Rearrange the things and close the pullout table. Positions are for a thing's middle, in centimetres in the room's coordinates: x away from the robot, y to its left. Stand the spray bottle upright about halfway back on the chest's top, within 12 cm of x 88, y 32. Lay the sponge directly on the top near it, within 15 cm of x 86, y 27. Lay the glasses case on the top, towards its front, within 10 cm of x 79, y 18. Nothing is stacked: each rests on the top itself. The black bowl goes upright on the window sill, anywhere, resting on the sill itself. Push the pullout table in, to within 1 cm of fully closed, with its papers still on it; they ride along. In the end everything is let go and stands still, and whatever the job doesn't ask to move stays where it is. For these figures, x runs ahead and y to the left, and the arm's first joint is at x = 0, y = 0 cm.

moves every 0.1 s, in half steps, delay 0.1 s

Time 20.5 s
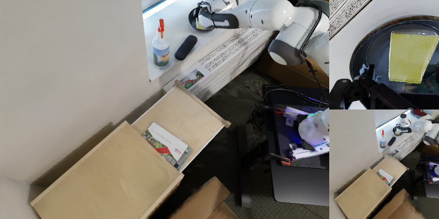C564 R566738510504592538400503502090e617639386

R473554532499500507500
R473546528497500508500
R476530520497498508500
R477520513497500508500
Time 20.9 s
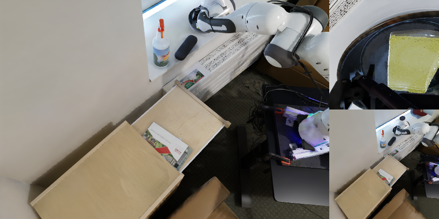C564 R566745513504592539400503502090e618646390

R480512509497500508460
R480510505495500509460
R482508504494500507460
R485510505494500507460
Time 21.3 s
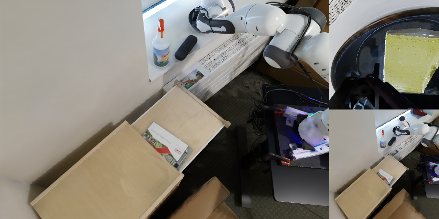C564 R565745514503592539400503501068e618648391

R486510502494500507460
R487512501494500507460
R489488501494500505460
R490464498495500504460
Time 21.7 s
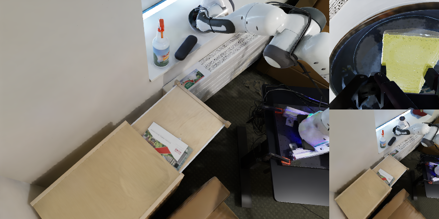C564 R564745515502592539400501502060e619648391

R494426496
R497396493
R504388489
R509392487494498496490
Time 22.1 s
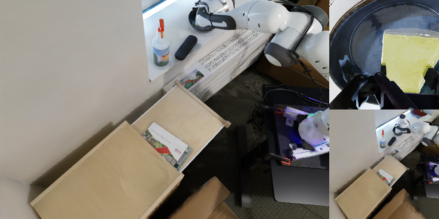C564 R562736516499592539400498503060e619645392

R514424483495496494490
R515456480495496494490
R518482481497496493490
R518494481498496492490
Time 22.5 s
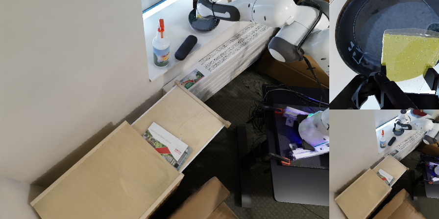C564 R561727517498592538400497503060e620640391

R518494481498496492490
R516494482498498492490
R517492483499498494490
R517492485
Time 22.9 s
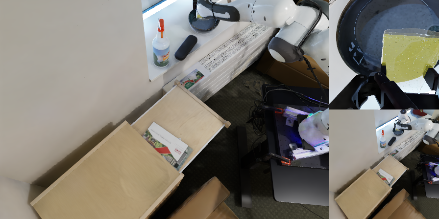C564 R561727516499592538400498501060e620639390

R517496490
R515498495
R508502498
R503502501
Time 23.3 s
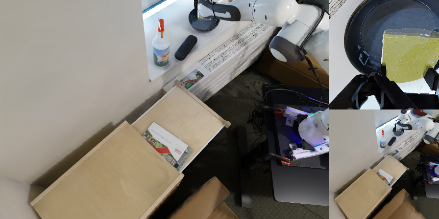C564 R563726514501593537400500501060e619637389

R497504503
R495502503
R494502505
R494502505
R495500504
R495500504
R496500506
R496500506
R489496476501494502490
R482490447500488500490
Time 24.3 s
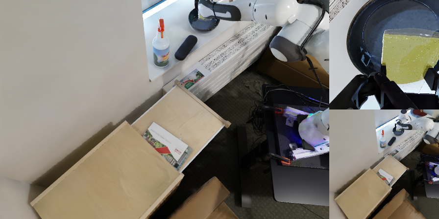C564 R563726514501593538400500501060e619636388

R485492445500488500490
R486488423498486501490
R491482409496482502490
R494480397496480500490
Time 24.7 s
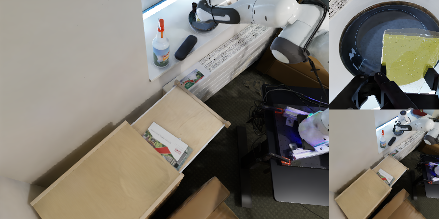C564 R559725507498592539400500494059e617631383

R500482410496484500490
R498482406496484500490
R498482402496482502490
R496482396496480502490
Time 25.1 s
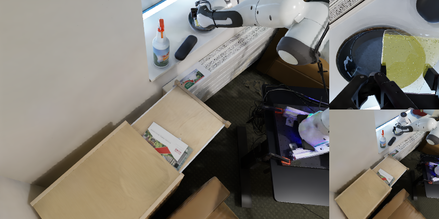C564 R556723495495592539401501485059e617623376

R502484413496484502490
R500484410496484502490
R497482409496482502490
R494482401496480502490
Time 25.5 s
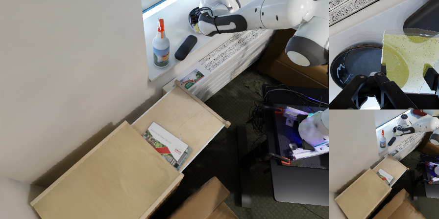C564 R553722483492592538403501476059e618616369

R497484418496484502490
R496484416496484502490
R495484414498482501490
R492484407498480501490
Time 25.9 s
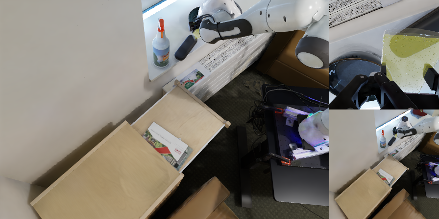C564 R550721471489593536405501467059e620610363

R495484423498486501490
R494486421497484503490
R492486420497484503490
R490486412499482503490
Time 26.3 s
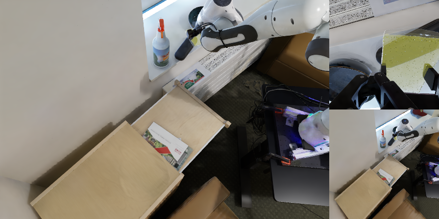C564 R546721459486593535409501459059e622606358

R494486430499486503490
R491488425499484503490
R489488424499484503490
R486490418498482501490
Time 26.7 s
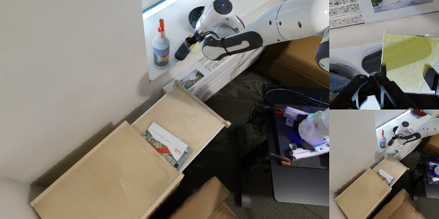C564 R542720447482593533413501451059e623603354

R491490434498486501490
R488490433499486503490
R488492431499484503490
R483494422499482503490
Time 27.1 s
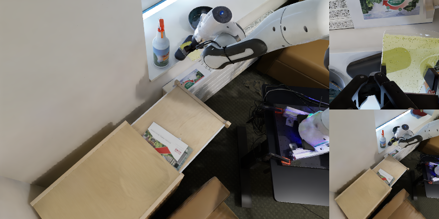C564 R539721436480593531417501444059e625601350

R488492437499486503490
R486494436499486503490
R484494432499484503490
R481496425501482502490
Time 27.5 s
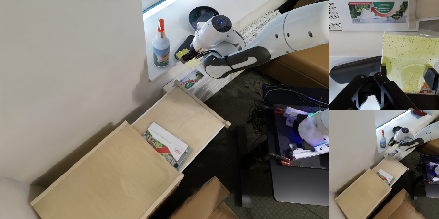C564 R534722424477593529422501437059e626599347

R486494441501486502490
R485496439499486503490
R483496435498486501490
R480496428498484501490
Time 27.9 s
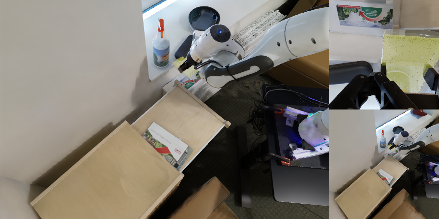C564 R530723413475593527428501430059e626599344

R485494445499488503490
R482494442499486503490
R480496439501484502490
R478498429501482502490
